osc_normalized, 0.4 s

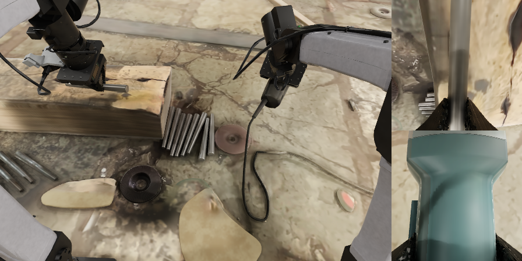R 503 -217 130, 59 -33 -74, -46 -89 3, 56. L 364 254 200, 23 -3 -97, 97 -7 23, 15. Camera -34 14 565, 60 2 -80, 4 -100 0

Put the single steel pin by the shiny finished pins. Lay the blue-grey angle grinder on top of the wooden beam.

[-0.001, 0.000, 0.002, -0.003, 0.001, 0.000, 0.66, 0.127, -0.190, -0.029, 0.006, 0.007, -0.004, 1.00]
